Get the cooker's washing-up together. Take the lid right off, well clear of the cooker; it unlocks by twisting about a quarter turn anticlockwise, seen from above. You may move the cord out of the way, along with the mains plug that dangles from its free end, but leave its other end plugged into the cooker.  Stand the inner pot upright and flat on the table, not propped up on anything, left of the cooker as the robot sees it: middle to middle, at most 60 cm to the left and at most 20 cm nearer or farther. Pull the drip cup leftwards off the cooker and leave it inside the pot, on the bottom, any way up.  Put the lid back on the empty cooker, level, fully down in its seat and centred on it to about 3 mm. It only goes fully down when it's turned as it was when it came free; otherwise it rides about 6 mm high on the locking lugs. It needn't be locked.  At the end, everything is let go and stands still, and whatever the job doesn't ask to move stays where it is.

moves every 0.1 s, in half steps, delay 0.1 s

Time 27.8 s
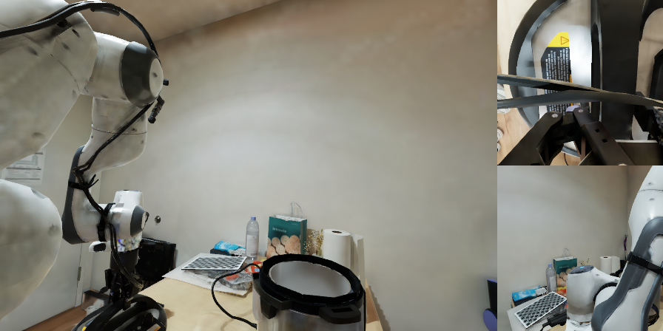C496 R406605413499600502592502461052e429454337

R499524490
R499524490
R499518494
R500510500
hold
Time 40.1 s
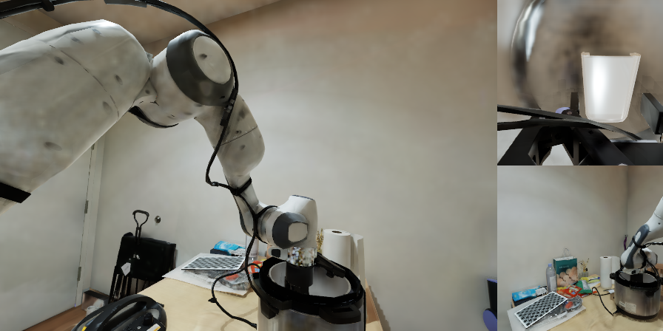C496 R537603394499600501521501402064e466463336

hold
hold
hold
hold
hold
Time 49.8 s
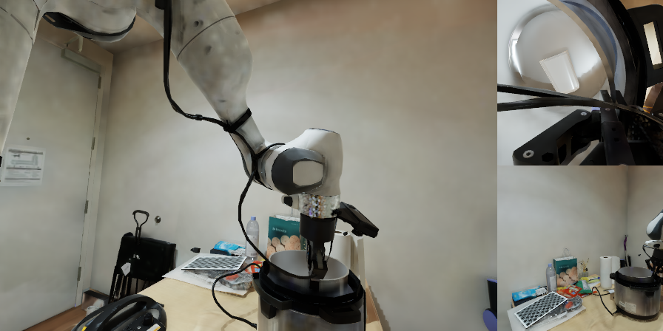C496 R540560372503598521485521403007e450440303

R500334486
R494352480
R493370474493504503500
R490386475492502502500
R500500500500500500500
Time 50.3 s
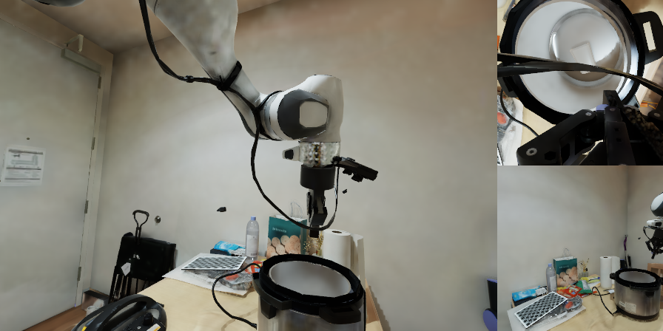C496 R540533374504597526486526404000e443437293

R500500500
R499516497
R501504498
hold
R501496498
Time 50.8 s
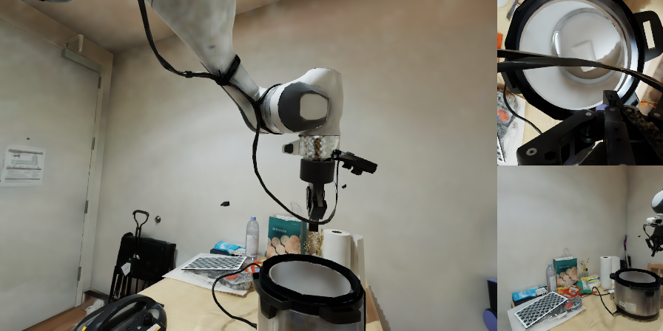C496 R540531374504596526486526404000e442436292

R501496498
R501522498497500501514
R502550497493502500507
R503598495489502502516
R503634495483504504506
R503648495483504504515
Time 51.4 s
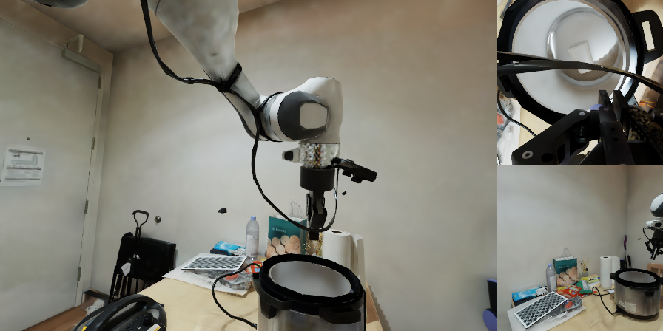C496 R540538374504597524486524404014e444437294

R505646496485504502506
R504622498490504501506
R503600499494504501500
R501560498
R501528498
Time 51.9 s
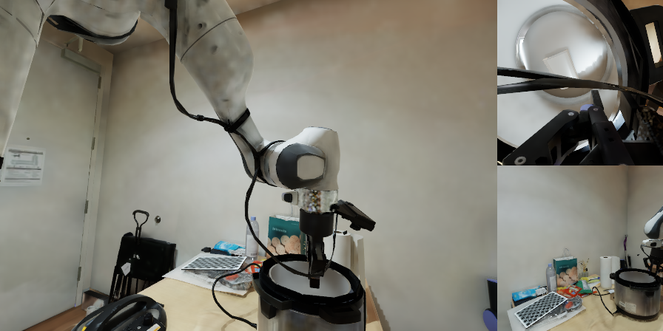C496 R540563373503599516484516403025e452441305

R498506499
R497496501
R497496501
R497496501
R497496501
R497496501
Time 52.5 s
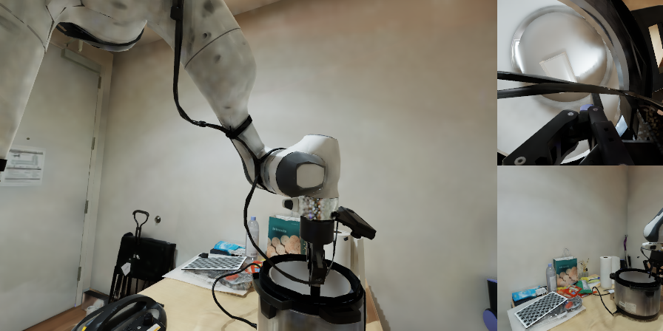C496 R541565373502599515483516403026e453441307

R497496498
R497496498
R497496498
R497496498
R497498498
R497500498
R498502496
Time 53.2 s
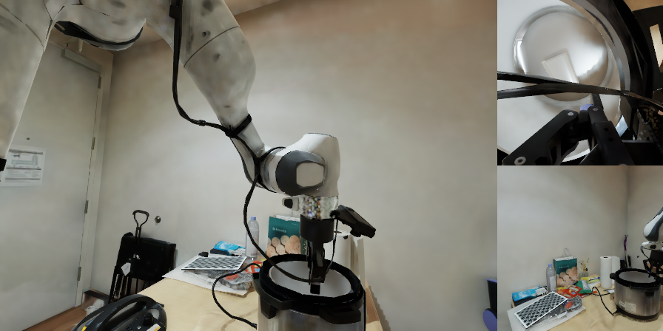C496 R541565373503599516483516403026e453441307

R498502496
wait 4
R499502487
R497504475
R496506476
R500504481
R501510487
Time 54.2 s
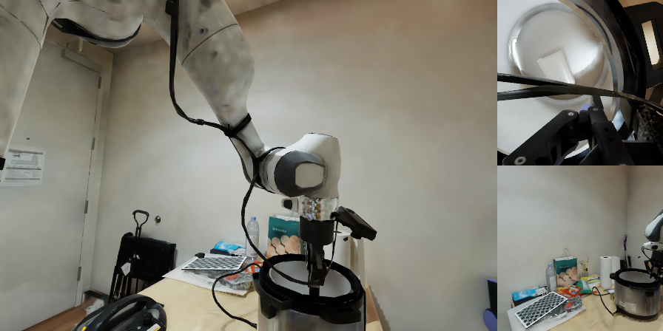C496 R539565371502599516483516403025e452441306

R502516489
R502524489
R504532490
R503538492
R504544493
